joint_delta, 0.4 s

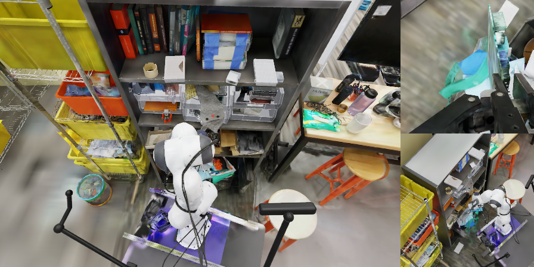R joints 61 4 -37 -160 42 155 21, 314 146 -75, -15 20 -97, 60 80 7, 15. Camera -240 -116 1232, 52 17 -84, 32 -95 0

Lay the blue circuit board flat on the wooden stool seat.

R307640521571486623676485
